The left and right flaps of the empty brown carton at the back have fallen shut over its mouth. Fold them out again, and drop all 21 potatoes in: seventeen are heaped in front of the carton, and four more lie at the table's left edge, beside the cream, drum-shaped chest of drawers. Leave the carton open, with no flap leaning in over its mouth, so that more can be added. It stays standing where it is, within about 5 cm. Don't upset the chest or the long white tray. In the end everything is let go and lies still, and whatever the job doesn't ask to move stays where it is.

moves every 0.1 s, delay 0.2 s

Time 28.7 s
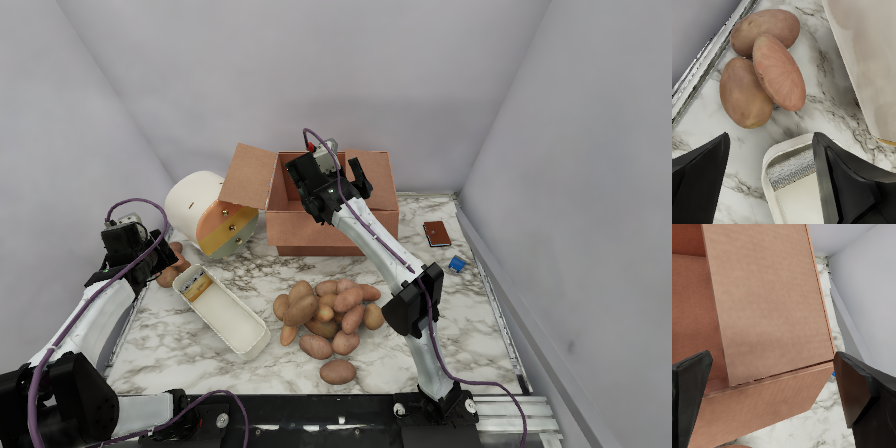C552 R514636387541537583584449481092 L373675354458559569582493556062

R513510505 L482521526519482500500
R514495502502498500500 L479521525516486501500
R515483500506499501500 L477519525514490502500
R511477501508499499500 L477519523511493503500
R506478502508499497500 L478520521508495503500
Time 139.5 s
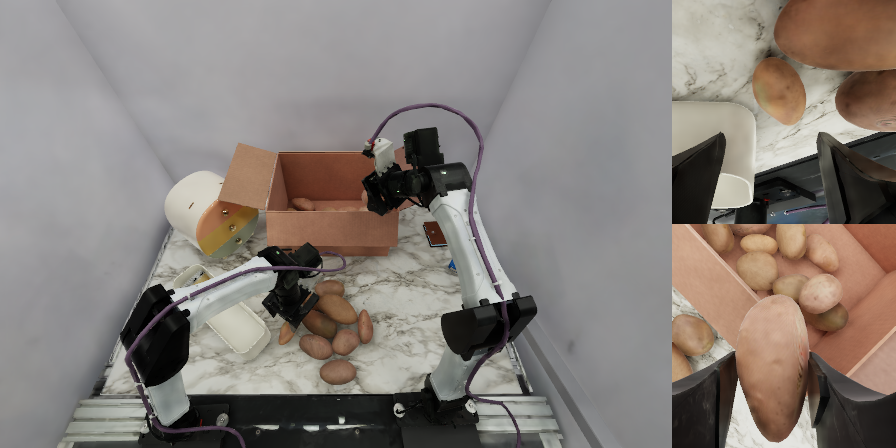C552 R525634377447563556571496571049 L466698317501600500581499442069

R498497554503515505490 L505530502503504498500
R498503552503513505490 L504527502502503498500
R498508548503512504490 L504524503502503498500
R495516542503510504490 L504522502501503499500
R493521540504508503490 L503520501
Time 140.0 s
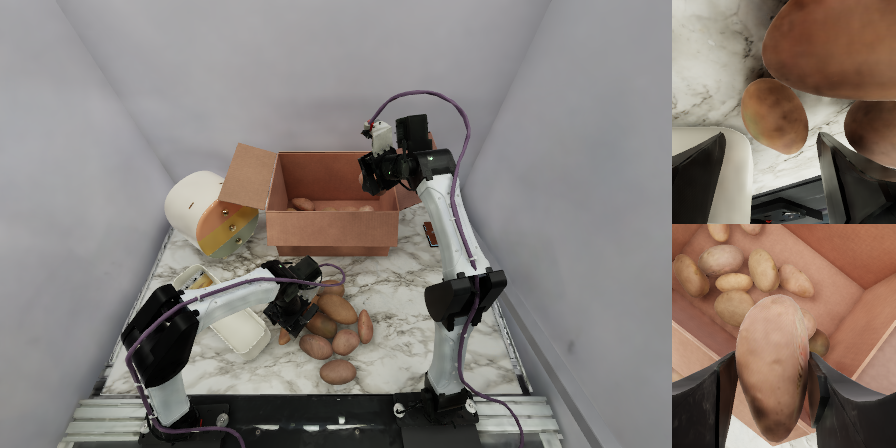C552 R524635394451560564580500561049 L465706315502600501580499440069

R491524533504506503490 L503517501
R490528530504505503490 L502516501
R491528526504505502490 L502515500500503501460
R492521521504504502490 L501515500500503501460
R492503513505504501540 L501513500499503501460
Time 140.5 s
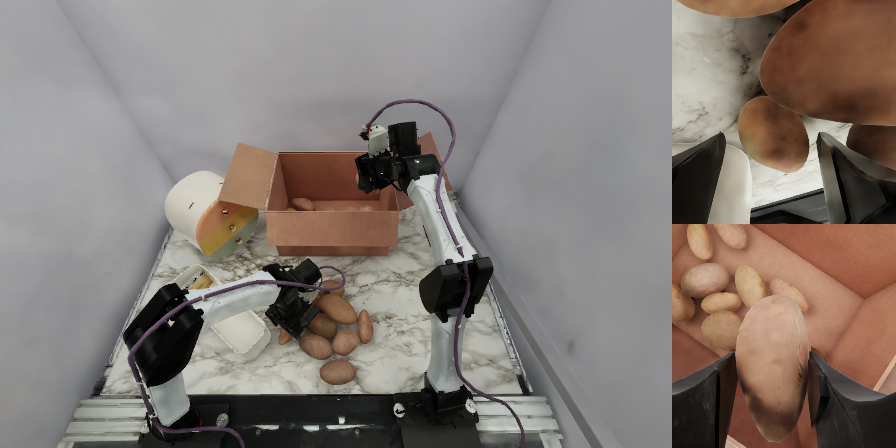C552 R522645403453559566583503556049 L466709315503600502580499440063

R492489506505504501540 L500511500499502501460
R492479494502505499540 L502501501500502501460
R492474481498506498508 L503490503500502501460
R494469468496507496500 L505478504
R497468459494508496500 L508467506
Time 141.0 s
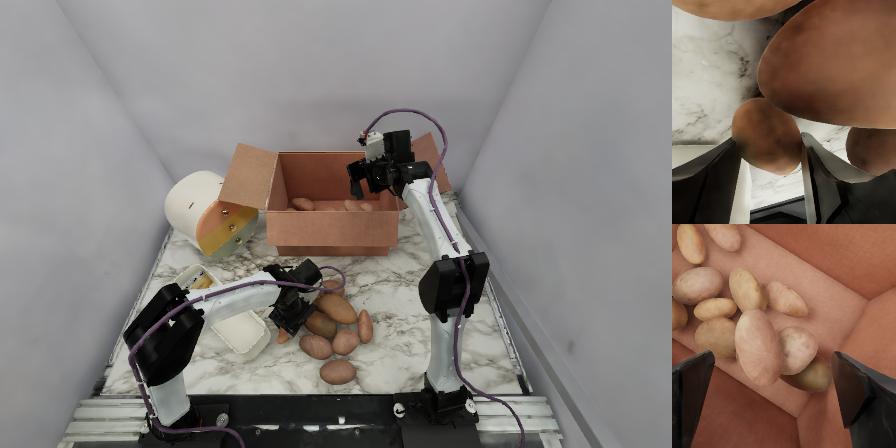C552 R521649405455558568585504553090 L466710315504600502580499439043

R502476454492508496500 L509459511504501499490
R505481454492508496500 L507455513505500499490
R507487461493507497500 L504458512506499499490
R507496463493506497500 L503457520509497497490
R506506463491505497500 L502457527511496496490
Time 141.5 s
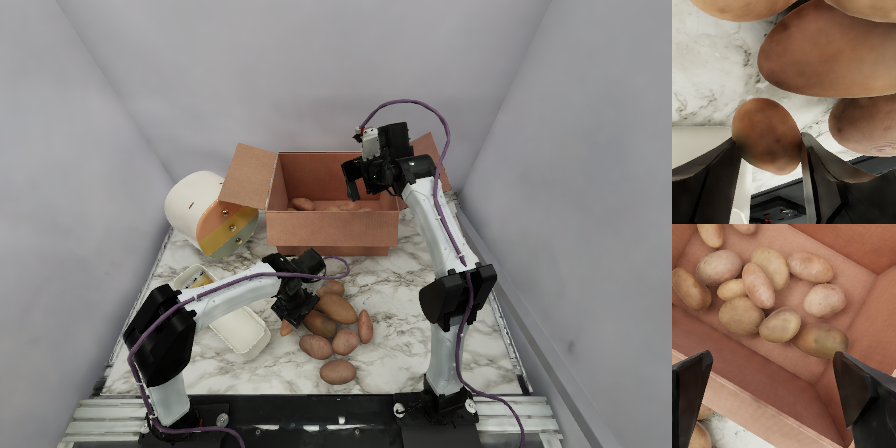C552 R519640393459563566587505549092 L469699318505600504579498439043

R505511463491505497500 L502457532513494495490
R505512461492505498500 L501457538515492494490
R506512459493505498500 L499457542517491493490
R505507468495504499500 L497465534514492495490
R504506471497504499500 L497464535515492495490
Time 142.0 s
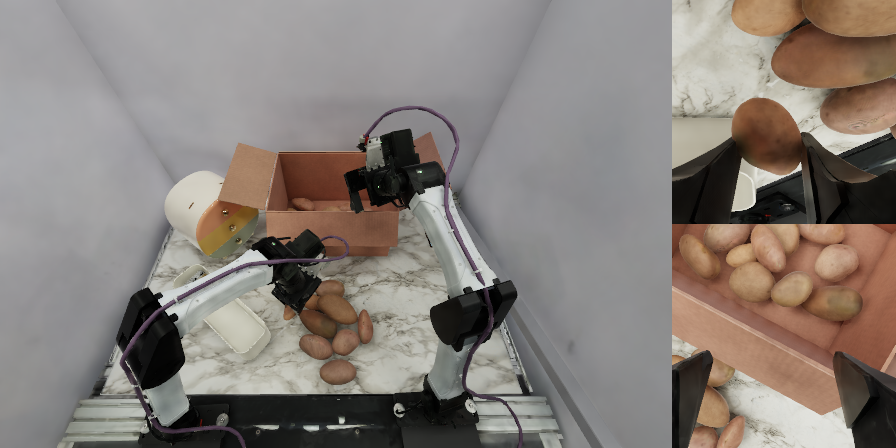C552 R522641380462569562589508546092 L472687326511598514581499442043

R504511472497505499500 L498462537516491494490
R503515475496504499500 L499465534515492494490
R502513477496504499500 L498460538516491494490
R502510481498504499500 L499457540517491493490
R502515478497505498500 L500452544519490492490
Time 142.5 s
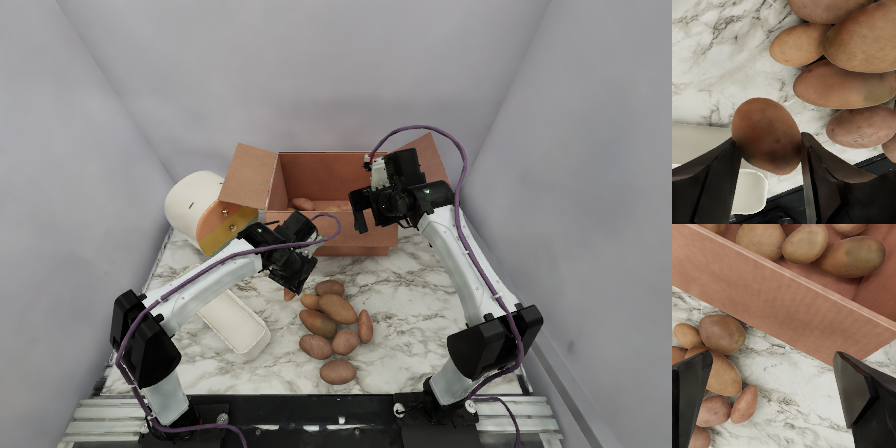C552 R524645367463573558590511543092 L472677336515595526586500449043

R502517476496505498500 L498451544519490493490
R502517476496505498500 L497452544519489493490
R502517478496505498500 L498454542518489494490
R503522475495506496500 L497455541517489494490
R502526473494507495500 L497457541516489495490
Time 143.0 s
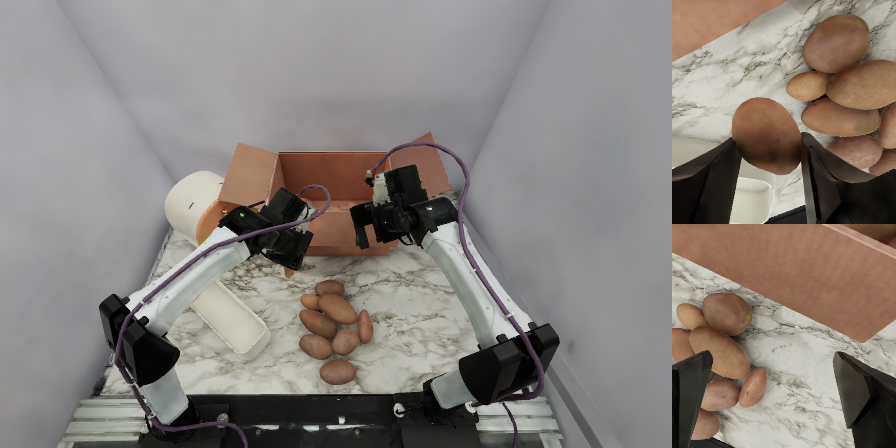C552 R525650357465576555591513540092 L472663347521588543590500457043

R502521480495506495500 L497472534512491497490
R502522480494508494500 L497480530510491498490
R502525479493510492500 L496485527508491499490
R501533471491511489500 L498480529509491498490
R501536467491512488500 L498475532511491498490
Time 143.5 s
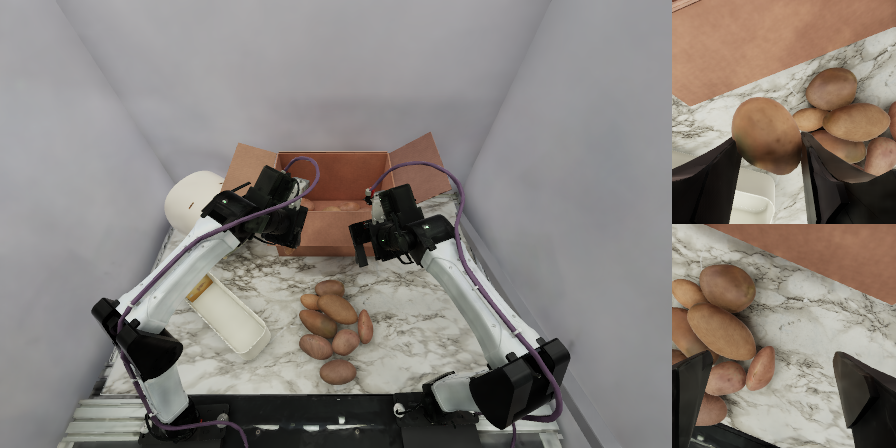C552 R525658348469580551593513535092 L472650356522580556593500464043

R504537467492514488500 L496476530511491498490
R506538468493515489500 L495479528510491498490
R507536471495515491500 L495484527509492498490
R505535474498515493500 L495486526508492499490
R504528481500513494500 L496487526509492499490
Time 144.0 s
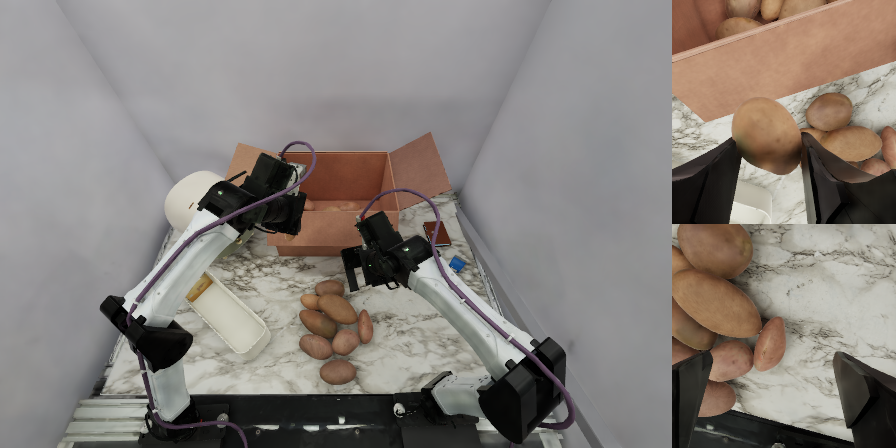C552 R523671335481588544596508526092 L472642362521575563595499469043

R503522487502512496500 L496487527509493499490
R503516493503510496500 L497490523508494499490
R504514495502509496500 L497491521507494499490
R504513494502508496500 L497493518506495499490
R505513494501507496500 L498493517506495499490
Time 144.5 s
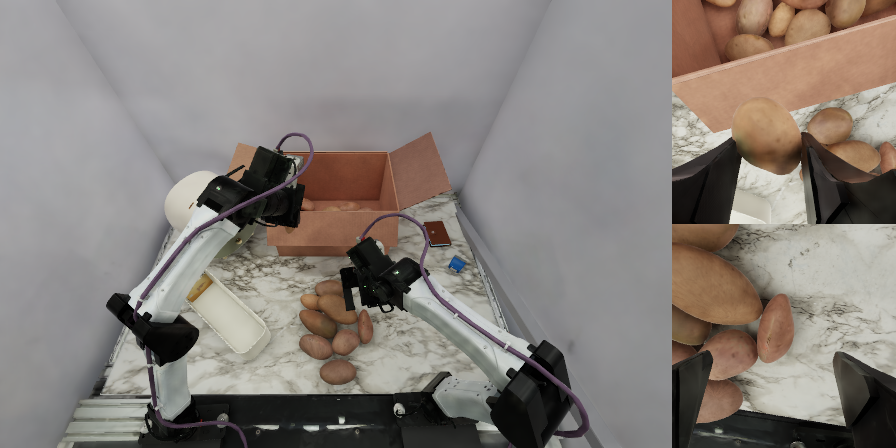C552 R522681327488589543599506516092 L471640366519572567596499473043

R505514492501506496500 L498494516506496499490
R505514492500506496500 L498494516506496499490
R505511495501505496500 L499494515506496499490
R505510495500504496500 L501494513505497499490
R505509496500504495500 L502495509504499499490
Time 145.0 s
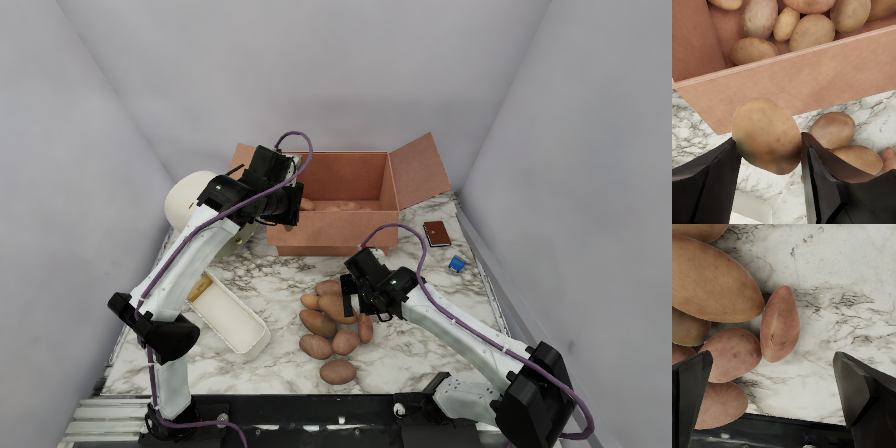C552 R522685323489590543599507511092 L470639367518571568597500475043

R505510495500504495500 L502495505
R505511493499503495500 L501497501
R506512493499503495500
R506511493499503495500
R506509495499503496500
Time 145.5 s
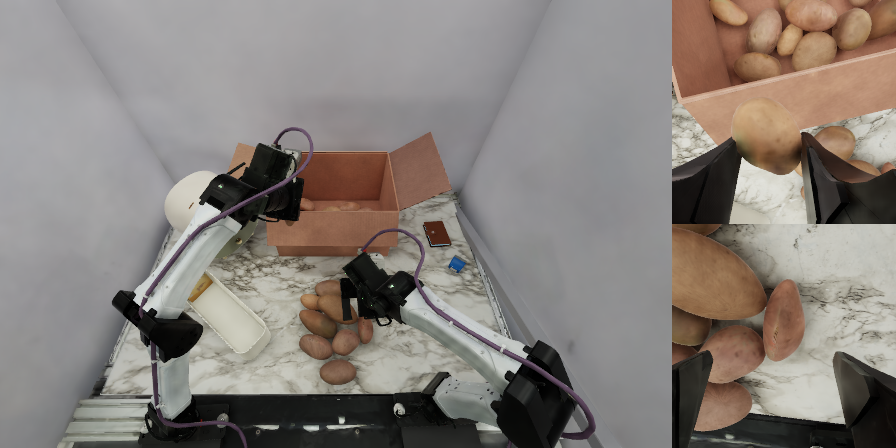C552 R521687321489590542599508509092 L471638370517568571597500477043

R506506496500503496500
R506505498500502496500
R505504498500502495500
R505504498500502495500
R506504498500502495500
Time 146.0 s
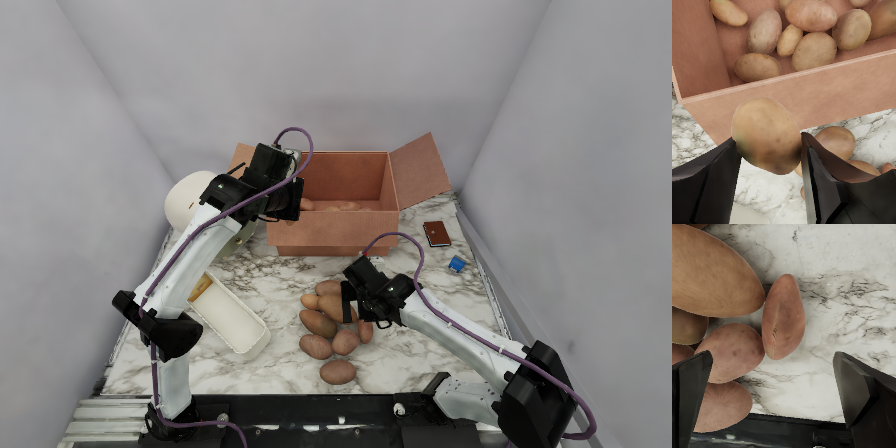C552 R521689320489591541599508507092 L471638370517568571597500477043

R506504498500501495500
R506504498499501495500
R506504498499501496500
R505504498498500497500
R503503498
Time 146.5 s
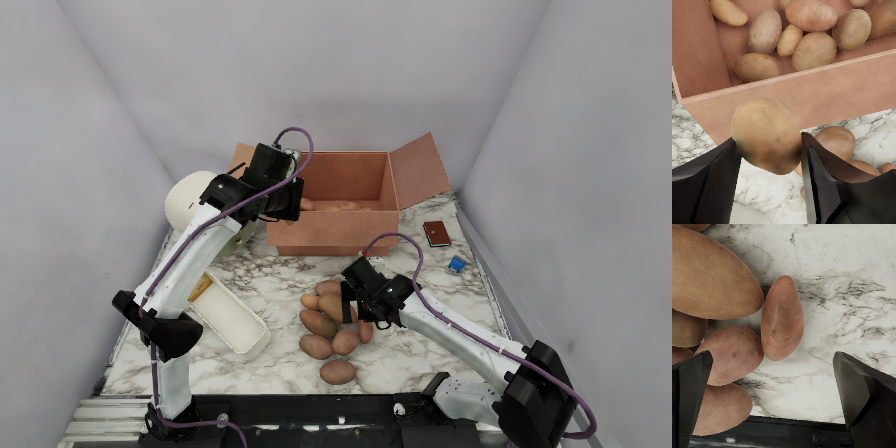C552 R522689320491590542600507506092 L471638370517568571597500477043

R502503498
R501502499
hold
hold
hold
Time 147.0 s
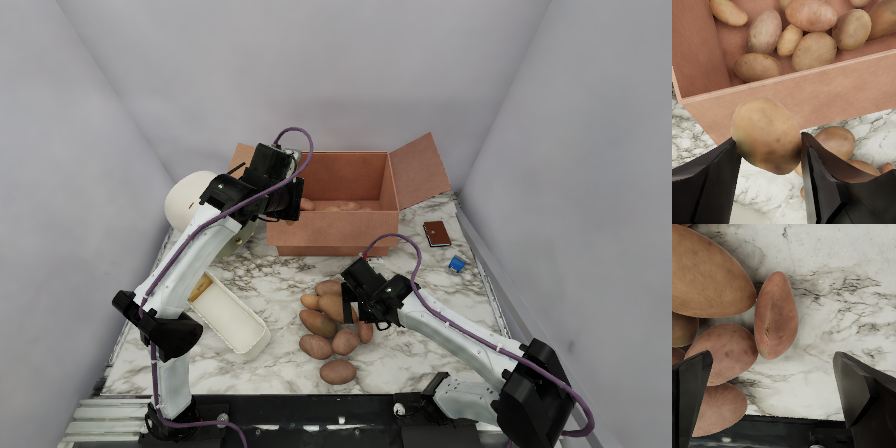C552 R523690320494591541600504506092 L471638370517568571597500477043

R499510502499501499467 L499492505503499498490
R499520503498502498467 L499484512507497497490
R498531504498503498477 L498474521512496495490
R496536507499503499500 L498467529517496493490
R494533509502503501500 L499474539519493495490
R492529511504503503500 L499481545519490497490
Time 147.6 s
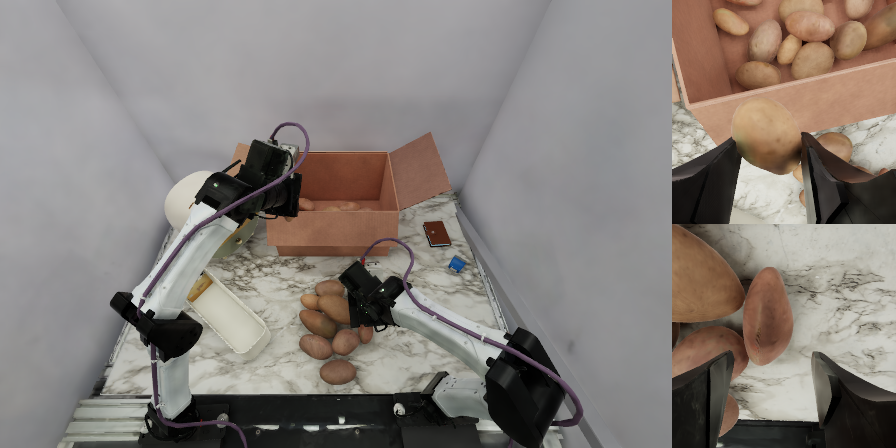C552 R524697318498593536600500505059 L470634372518564575598498478043

R492522512505502504500 L502493549517490500490
R494519511505502504500 L505506554514491501490
R496515509504502503500 L506519555511494502490
R497511508504502502500 L505525553509495502490
R496507507503501502500 L505528546508497502490
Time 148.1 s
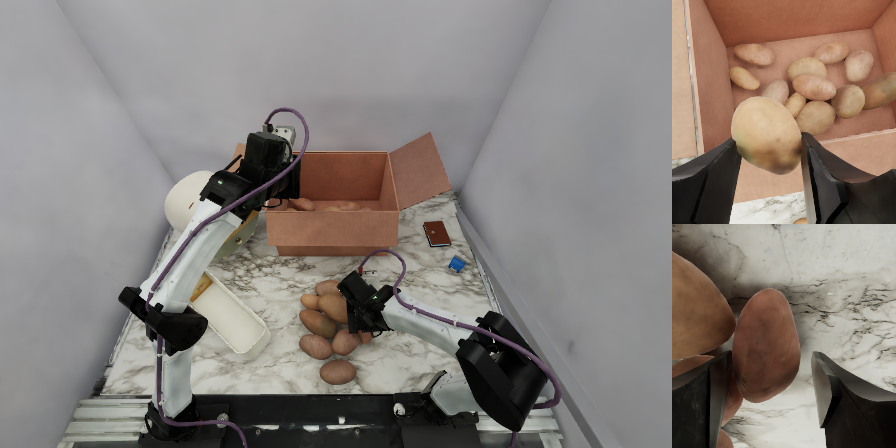C552 R523709319499594535600500505059 L471630386514549586599499485043

R496506505502501502500 L506529542508499501490
R496505505502501502460 L508534537506500500490
R496505504502501502460 L508539534504501500490
R498503503501501502460 L508537529503501499490
R498502504501501502460 L508533523502502499490
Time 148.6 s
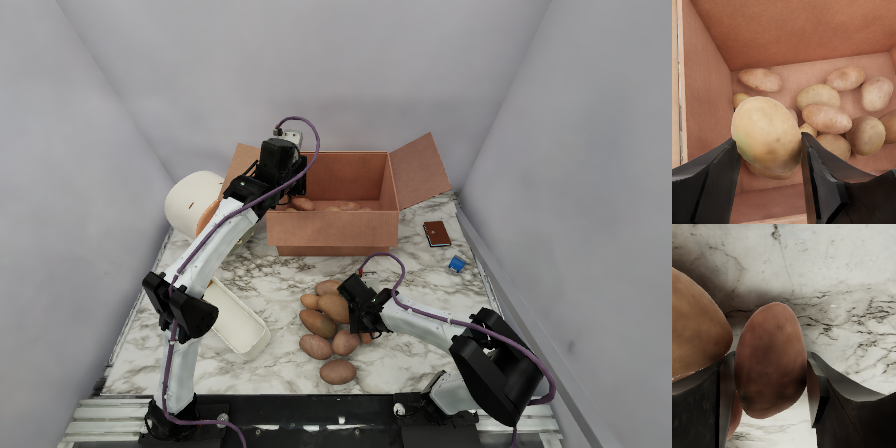C552 R523711320499593537600500504049 L472639399511544589599501487043

R497491505502501502460 L507520512502503499540
R495480505502501502490 L506507504501503499540
R493467508504501503490 L504495492500505500540
R492455510505502504490 L501486481498506501514
R490443516508502506490 L499482472497507502510
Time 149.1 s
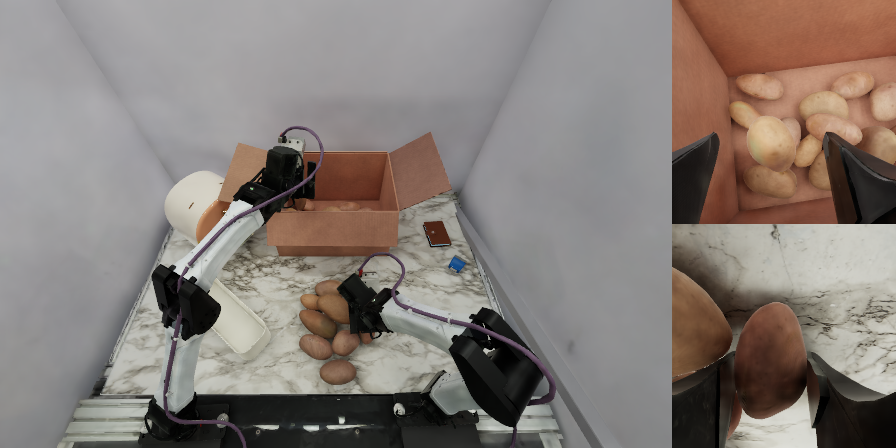C552 R524711319499593536600499504049 L472647404511543590599502487080

R490437517509502506490 L497479465495508503506
R493441515508502504490 L497482464494508503500
R496443516507502503490 L499491463493509504500
R498444518508501502490 L500503463491510506500
R499442521509500503490 L501510461489511507500
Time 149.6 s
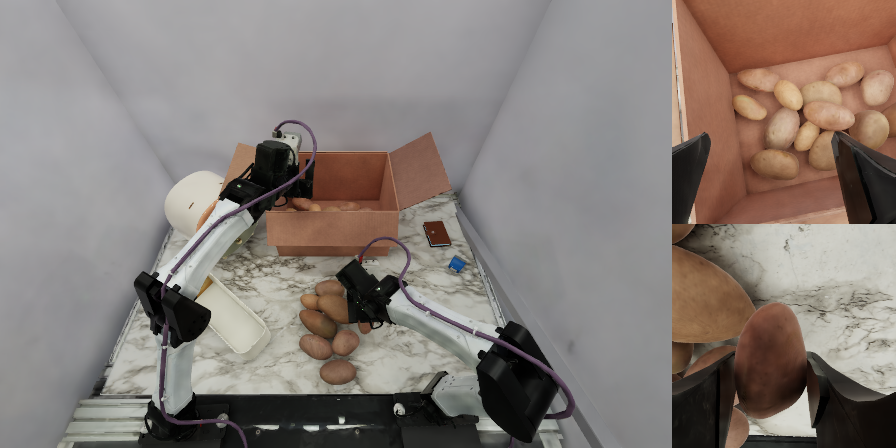C552 R521695323497591541600502504049 L470639397516544588598503481091

R499453518508500503490 L502512470490509506500
R501453520509499502490 L503512466490511506500
R502451522510498502490 L504514461490512507500
R501451523511498502490 L504514461490512507500
R500448528512498502490 L505511458490513506500
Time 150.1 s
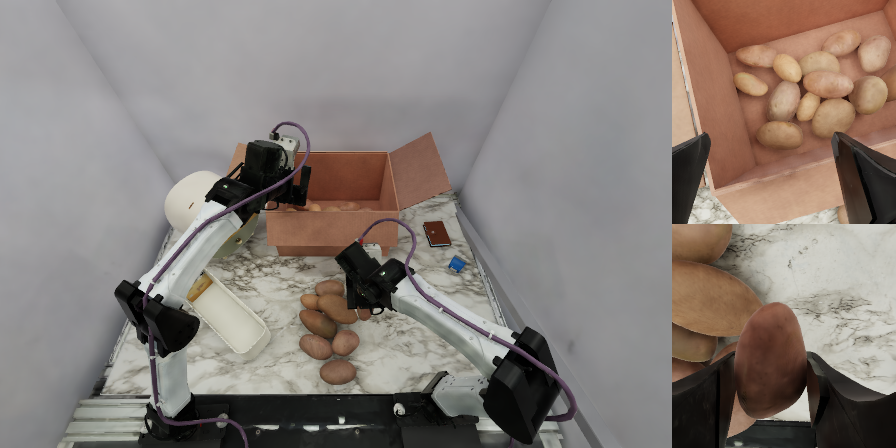C552 R520682327496589544600503504049 L468638388521551583596506472091

R501448528512498501490 L505510458491514506500
R502453526511498501490 L504514462490513506500
R502453529511498501490 L505516462490512506500
R503454530511499501490 L507517463491512506500
R502450534511499501490 L507520461490512507500
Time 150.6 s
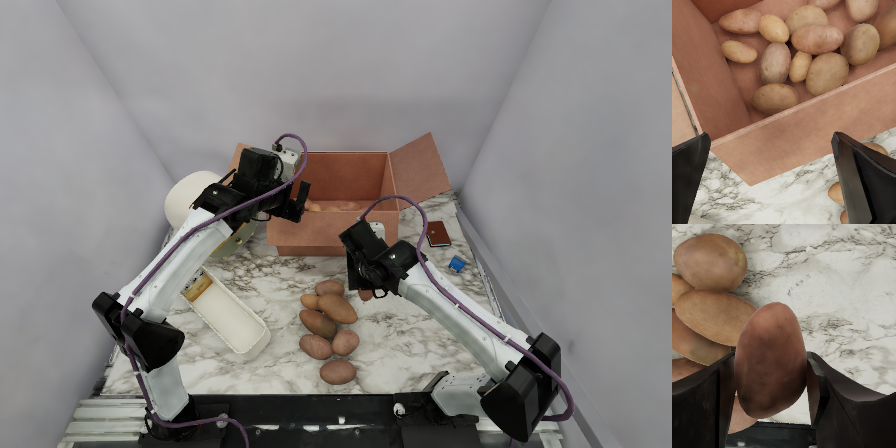C552 R520667335494585553600504506049 L468639377527559576591510460091

R501458528510499501490 L506517467491510505500
R501459530511500502490 L506515467492510505500
R502460532511500502490 L506518464491511505500
R501459534511501502490 L507520462491511506500
R500457539512502504490 L510522457490512506500
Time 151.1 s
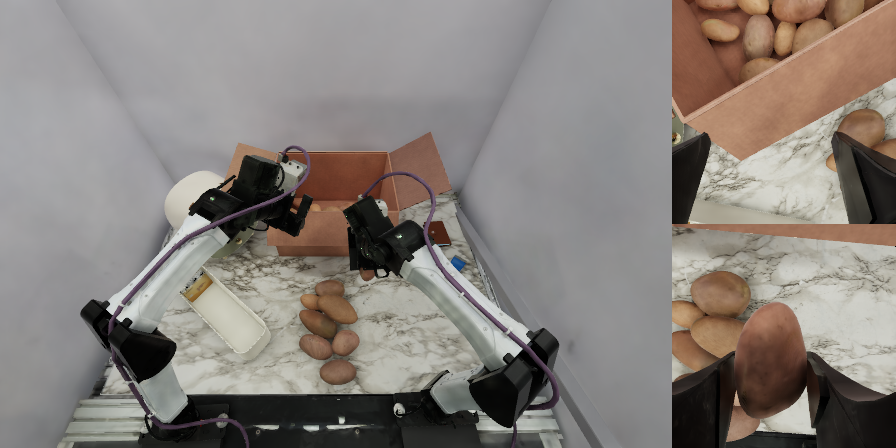C552 R521657344494581558600503506049 L469642367531566569586511451091

R499458541512502504490 L511524454490513507500
R500461542511502504490 L512527450489513508500
R500462543511502504490 L512529449489513509500
R500468536510501503490 L513530449489513509500
R499471530510500503490 L512531449490513510500
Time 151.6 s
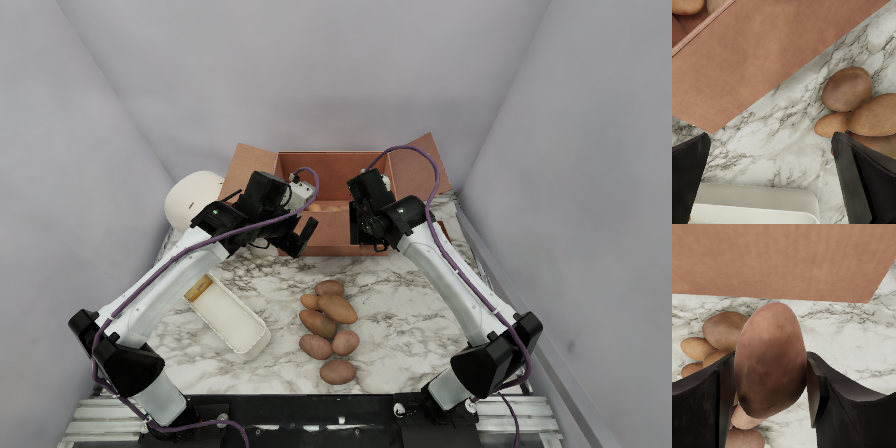C552 R521648357495577564600505503049 L473648354534573559578513439091

R499473524509500503490 L513532451490513510500
R498473522509500503490 L514532454490512510500
R498472522509500503490 L516533458490512511500
R499474522509500503490 L517534460489512511500
R500474522509500502490 L519537462489511512500
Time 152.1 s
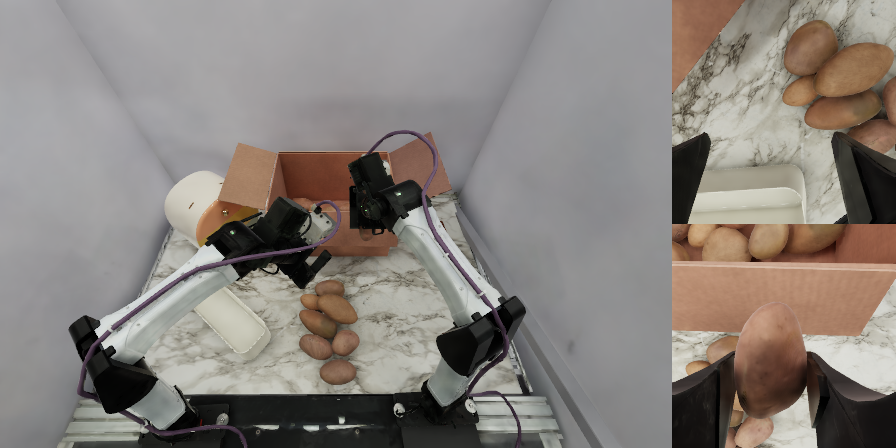C552 R521645366496575566600504501049 L480656339536581547566514427091

R501475522509500502490 L521543464488511514500
R500474522510500502490 L524548467487511515500
R500474522510500502490 L525547470487510515500
R500474523510500502490 L526540472489509513500
R501473524511500502490 L527535473490509511500
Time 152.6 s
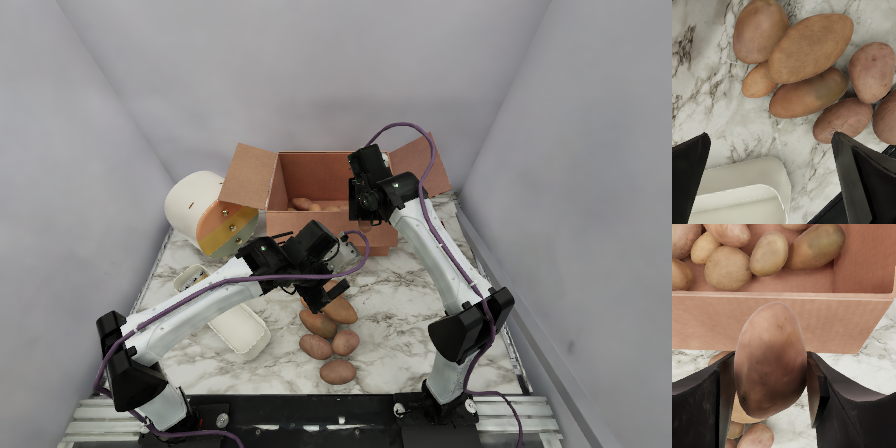C552 R521643371497573568600504501049 L490665327533588535553513416091

R502475519510501502490 L526534471490509511500
R502476514509500502490 L524536470490508511500
R501475511509500502490 L518534471490507511500
R500474510509500503490 L512531473491506510500
R501475510509500503490 L507525477492504508500
